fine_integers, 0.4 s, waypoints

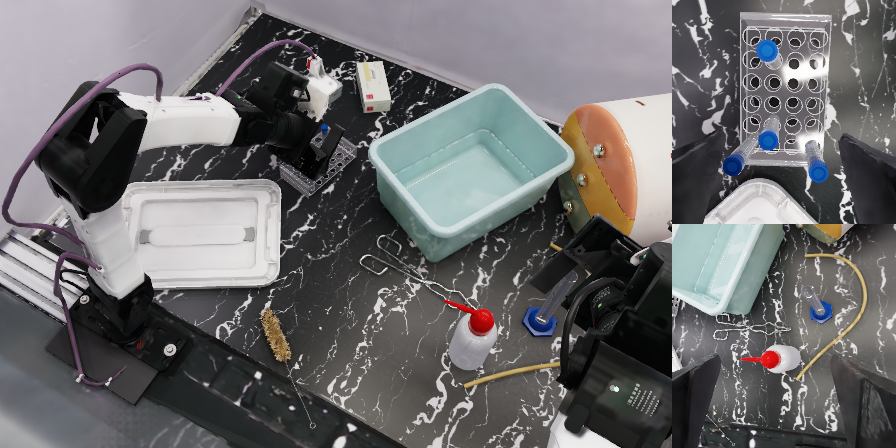R 237 -270 330, 84 16 -53, -2 -95 -31, 89. L 406 220 72, 65 -14 -75, -20 -98 0, 89. Camera -191 -185 975, 46 27 -85, 50 -87 0
23652,-26979,33006,-25192,2466,-13545,8922,40610,21996,7203,28561,-2895,10763,8935

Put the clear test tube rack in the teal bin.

23660,-26980,33035,-25186,2462,-13560,8922,41509,21899,2807,28140,-3110,11402,8980
